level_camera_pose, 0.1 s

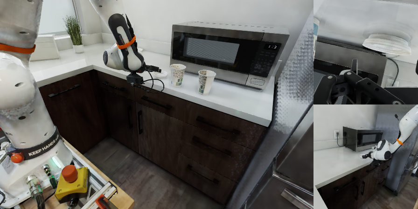R 1 357 941, 72 40 58, -68 23 69, 87. Camera 405, 1 55 84, 100 -2 0
R500589485572540558432523569087

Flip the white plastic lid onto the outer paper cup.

R500592486569542559432512572087
